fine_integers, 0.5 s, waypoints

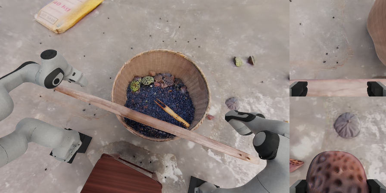R 603 -667 190, 31 -6 -95, 13 -98 11, 68. L 337 517 513, 2 1 -100, -1 -100 -1, 78. Camera 67 -46 1310, 38 13 -92, 33 -94 0
60317,-66673,19008,30086,2295,4732,6765,33702,51708,51335,-31270,123,-306,7800

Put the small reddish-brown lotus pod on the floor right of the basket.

60509,-66464,8375,30171,2412,4850,6361,33703,51708,51335,-31270,123,-307,7800
